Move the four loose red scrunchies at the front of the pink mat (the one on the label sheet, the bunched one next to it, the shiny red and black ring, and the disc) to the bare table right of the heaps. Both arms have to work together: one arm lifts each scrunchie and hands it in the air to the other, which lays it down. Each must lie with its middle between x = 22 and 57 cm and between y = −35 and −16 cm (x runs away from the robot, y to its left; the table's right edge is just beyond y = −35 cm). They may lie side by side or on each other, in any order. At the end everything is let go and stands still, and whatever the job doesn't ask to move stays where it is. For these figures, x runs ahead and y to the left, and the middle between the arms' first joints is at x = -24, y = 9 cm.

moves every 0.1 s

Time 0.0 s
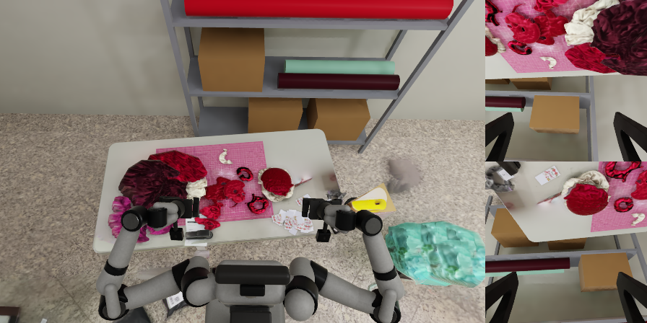C560 R561745345495582557400494500089e603744260 L441745346508582557400505506089e396744263

R500500501e500500500
R500503502499500501500e500501501
R500505504498501503500e501501501
R499508507497501506500e501502502
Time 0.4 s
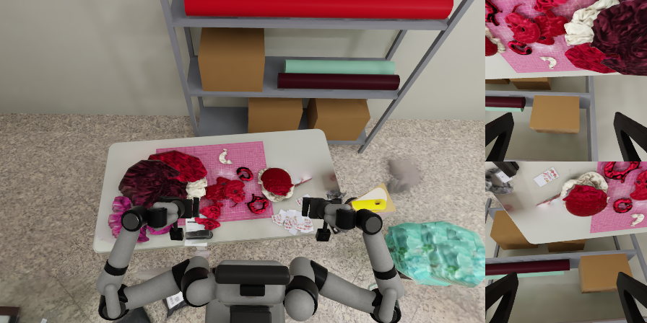C560 R561746346493583556400492500089e603744261 L441745346508582557400505506089e396744263

R497509510497502508500e501502504
R497510513496503509500e502502505
R496510514496503510500e502502506
R496513516496503512500e502503506
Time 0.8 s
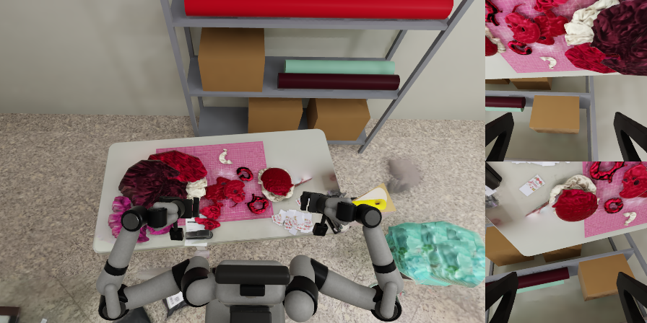C560 R559751352484584551403478505089e604745263 L441745346508582557400505506089e396744263

R495514518496504513500e502503506
R494515520496504514500e502503507
R493515521496504515500e502503509
R492516522496505515500e502504509
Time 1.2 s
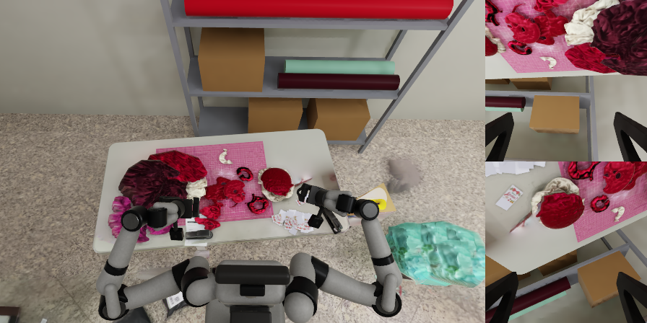C560 R557757360469583547410459512089e605746266 L441745346508582557400505506089e396744263

R491516523496505515500e502504509
R490516524497505516500e502503510
R488517524498505516500e501503509
R488518524498506515500e501504509
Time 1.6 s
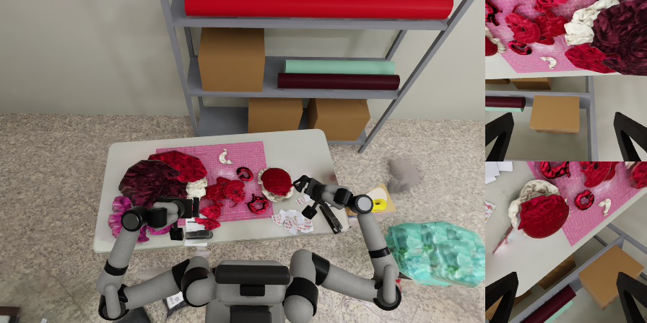C560 R553765370455577546422441522089e606747270 L441745346508582557400505506089e396744263

R487519523499506515500e501504510
R486517522500505515500e501503510
R485519521500505515500e500503510
R484519519501505514500e500503510
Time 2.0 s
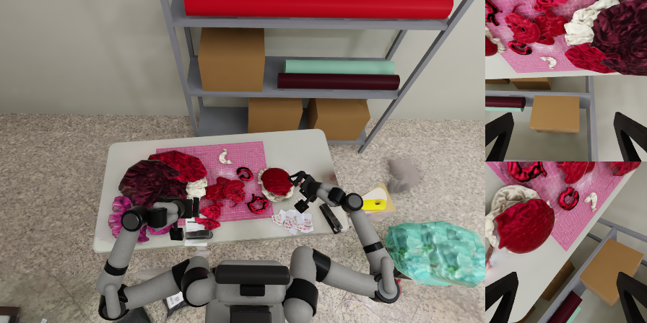C560 R548774379444566549439427529089e606748274 L441745346508582557400505506089e396744263

R483517518502505513500e500503510
R481516514502504512500e499503510
R481515511503504511500e499502509
R480512509504503511500e499501508
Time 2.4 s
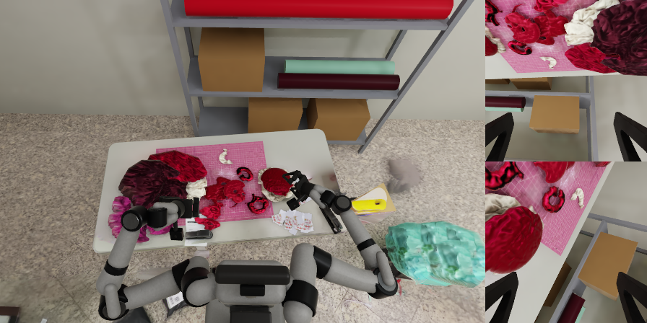C560 R542783384437555554454417531089e606749278 L441745346508582557400505506089e396744263

R479513506504503511500e498501508
R479511503505503510500e498501508
R479508501505502509500e498501507
R477506497505501508500e498501507
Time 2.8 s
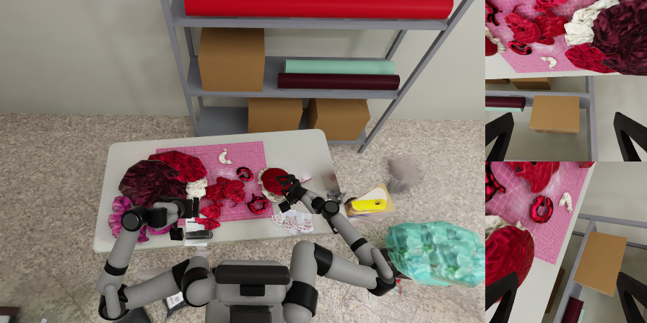C560 R535789385433545559465411529089e606749281 L441745346508582557400505506089e396744263

R478504495506501508500e498500506
R478502493507500508500e498499506
R478501490506499507500e498500505
R480498491506500506500e498499505
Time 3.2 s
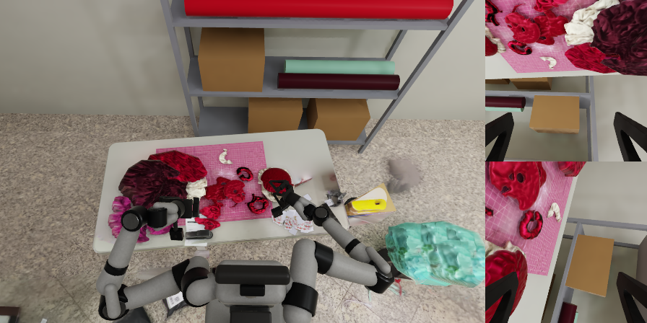C560 R527792382430534562475406523089e605749283 L441745346508582557400505506089e396744263

R482497490506500506500e498499504
R481496487505499506500e498499503
R484495489505499505500e498499503
R485495489505499505500e498499503
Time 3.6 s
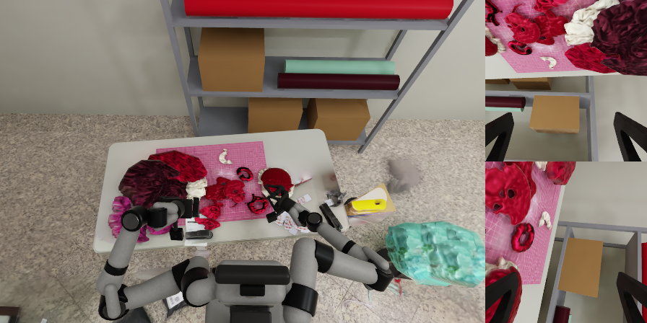C560 R520792377428524565482403516089e604748284 L441745346508582557400505506089e396744263

R487495490504499504500e498500502
R490495492503499503500e499500502
R492495494503499503500e499500502
R494496496502499502500e499501501
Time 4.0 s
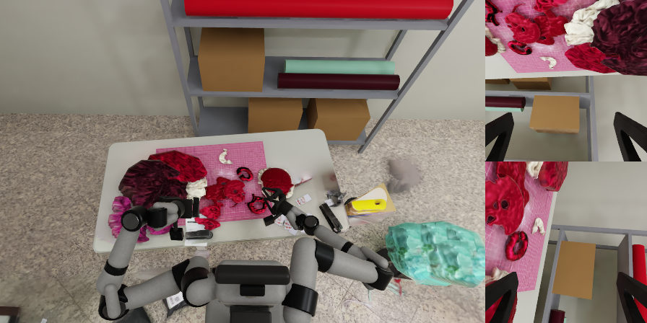C560 R517791374426520565485402513089e604747284 L441745346508582557400505506089e396744263

R496497498e499501501
R497498499
R498498499
R498499499
R498499499
R498499499
R498499499
R498499499
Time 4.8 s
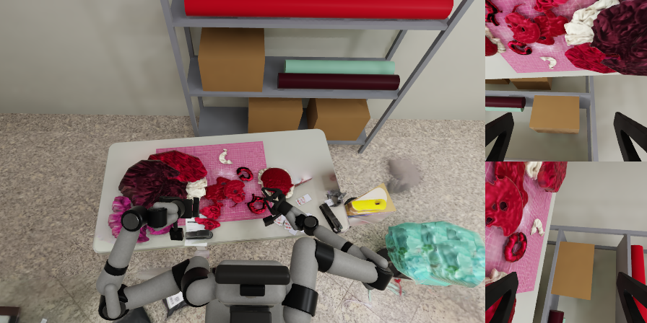C560 R517791374426519565485402512089e604748285 L441745346508582557400505506089e396744263

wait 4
Le500500500
L500500502499500499500e500500501
L500501504499499497500e499500503
L500501506498498496500e499500504
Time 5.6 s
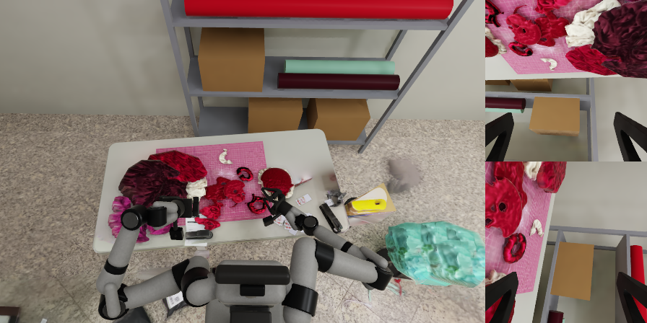C560 R516791374426519565486402512089e604748285 L441745346508583555400506506089e396744264

L500499508498497494500e498500505
L501500510498497493500e498500507
L501499512497497491500e498500508
L500499513497496491500e497500509
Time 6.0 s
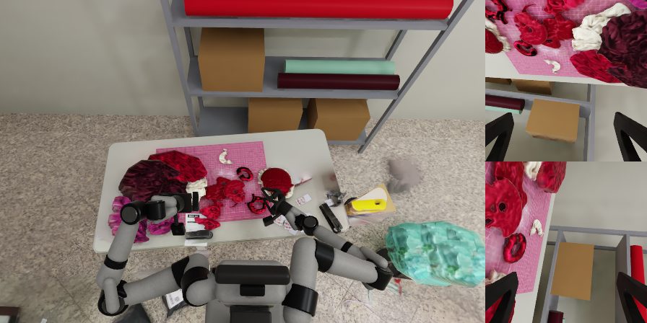C560 R516791374426519565486402512089e604748285 L442747350515585551401516501089e395743267

L500499515496495490500e497499509
L501499517496495489500e497499510
L501499518496495488500e497499512
L502499519495494488500e497499512
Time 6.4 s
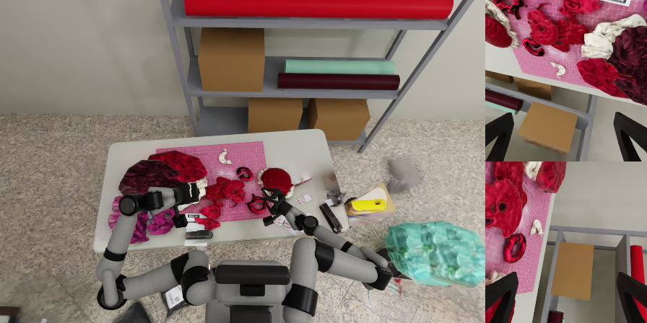C560 R516791374426519565486402512089e604748285 L442748356523586546404529494089e394743270

L502498521495493487500e497498513
L502499522495493487500e497497513
L503499522494493486500e497497514
L503500523493493486500e497497515
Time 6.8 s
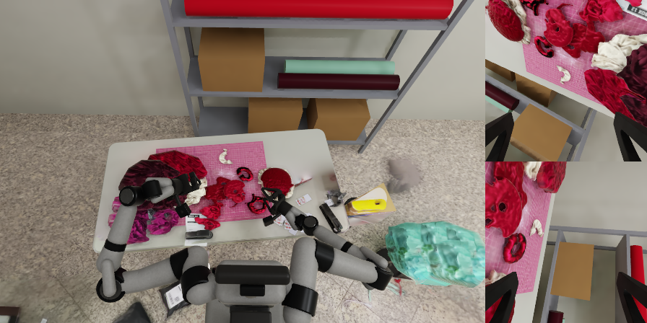C560 R516791374426519565486402512089e604748285 L444750363534585539412544481089e393742275

L504500524493493487500e498496515
L505500524494492487500e498495515
L506501524493492487500e498494514
L506504523492491488500e499494515
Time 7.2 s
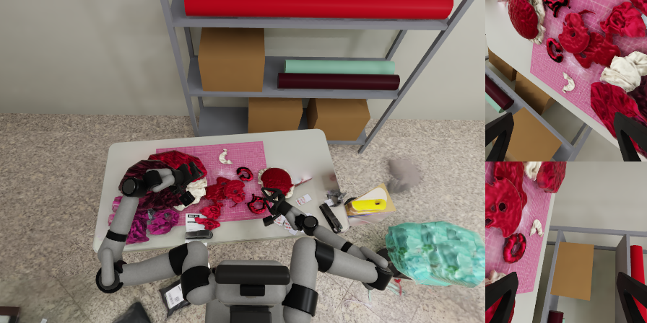C560 R516791374426519565486402512089e604748285 L447754373547583531425556464089e392740282

L506504523492491489500e499493515
L508504522492491489500e499492515
L508507521491491490500e500491514
L509509520491491491500e500491514
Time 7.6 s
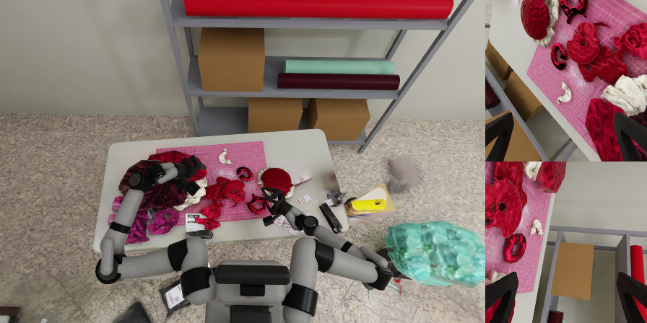C560 R516791374426519565486402512089e604748285 L450758380554580526437559449089e392738287

L509510518491491492500e501490513
L510512516491491493500e501489512
L509514514491490495500e502489511
L509515511491490496500e502488510
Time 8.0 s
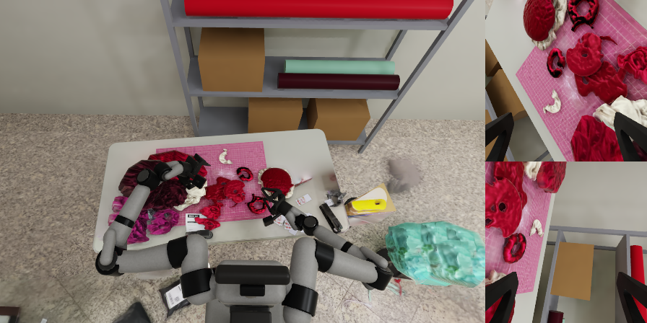C560 R516791374426519565486402512089e604748285 L454766385558579520450554432089e392734291

L509517508491491497500e502488509
L508520505491491498500e503487509
L507521503491491499500e503487508
L506521500492491501500e503487507
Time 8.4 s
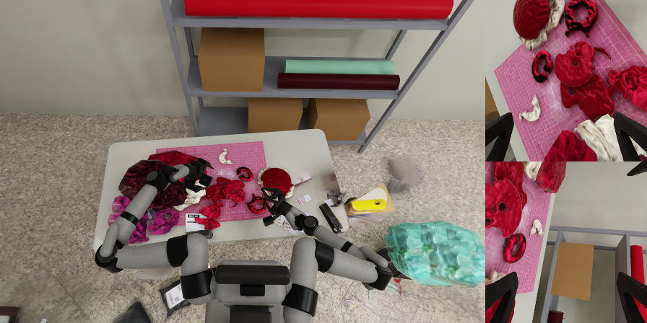C560 R516791374426519565486402512089e604748285 L458777384558580514462542418089e393728295

L504522498492492502500e504487506
L503522494492492503500e504487505
L501523492492492504500e504487504
L499523490493493505500e504487503
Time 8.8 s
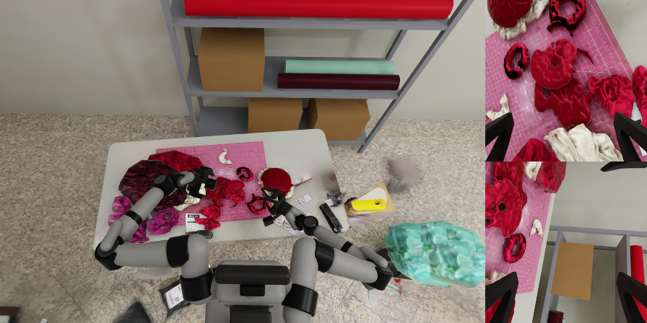C560 R516791374426519565486402512089e604748285 L459789380553584508470528409089e395724296

L497523488494493506500e504488502
L495522487495493507500e504488501
L494521485495494507500e504488501
L493520484495495507500e504488500
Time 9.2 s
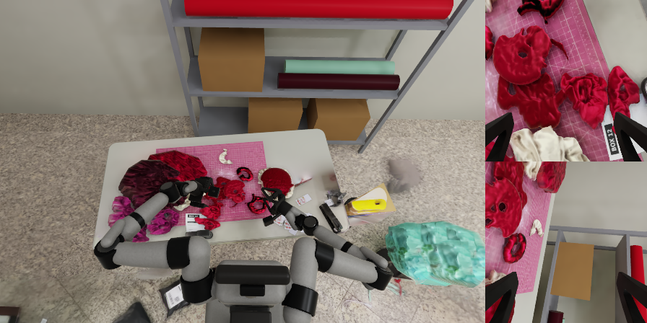C560 R516791374426519565486402512089e604748285 L458798372546589504475517405089e396720296

L490519485496495507500e504489500
L489517485496495507500e503490499
L488516485497496507500e503491499
L488514486498496507500e503492499
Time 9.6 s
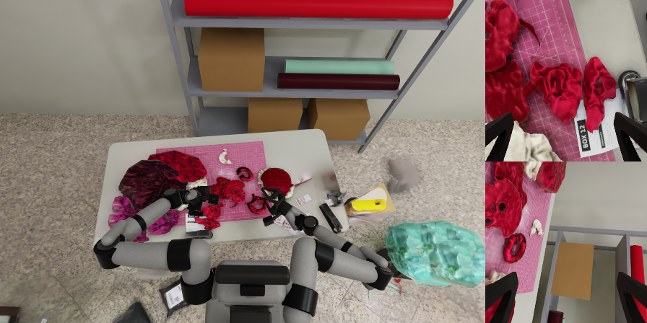C560 R516791374426519565486402512089e604748285 L454807364537593500480508402089e397716296

L488513486498497507500e503492499
L489511488498497507500e503493499
L490509491499498506500e502495499
L491506493500498504500e502495499
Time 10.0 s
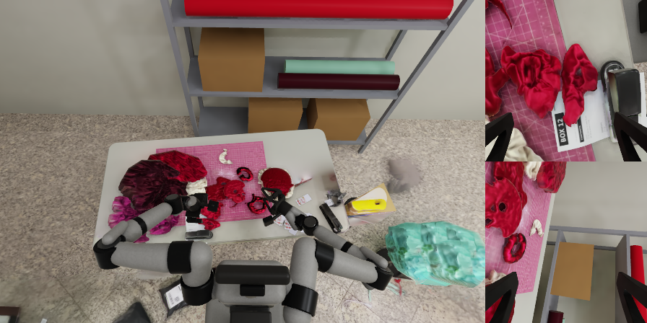C560 R516791374426519565486402512089e604748285 L450812357529596496483501401089e398713295

L492506493500498504500e501496499
L493504496500499503500e501497499
L496501500e501499500
L498500501e500499500
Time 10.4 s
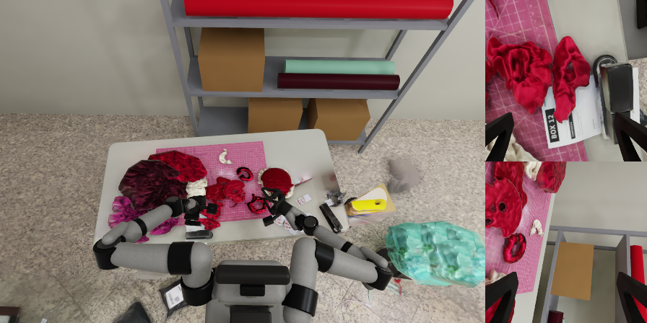C560 R516791374426519565486402512089e604748285 L448814355526596496485500401089e398712294

L498500502
L498500502
L498500502
L498500502
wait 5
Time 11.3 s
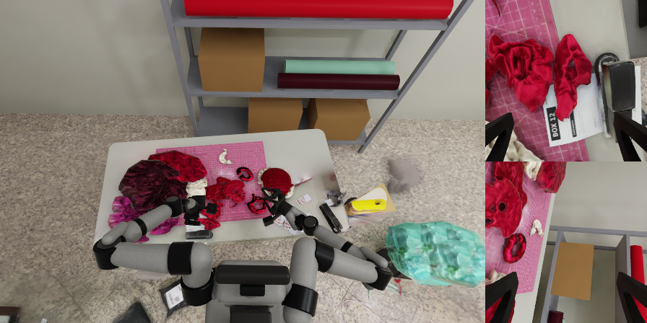C560 R516791374426519565486402512089e604748285 L447814355526597497485501401089e399712295

L497513499500499506460
L495526498501500512460
L498532496501500513471
L502530495501500510491
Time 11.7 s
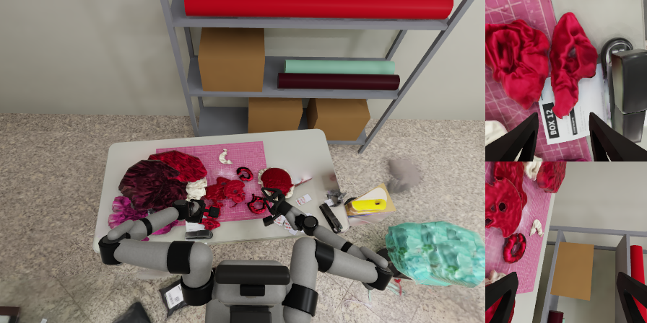C560 R516791374426519565486402512089e604748285 L445822355511599499485501401045e400716299

L501524497500500507500
L501519498500500504500
L501516499
L501515497
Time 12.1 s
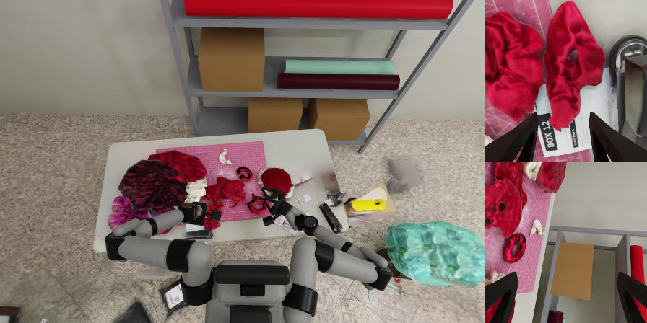C560 R516791374426519565486402512089e604748285 L445829355506600500485501401045e401721302

L501513497
L502510498
L502509499
L502508499
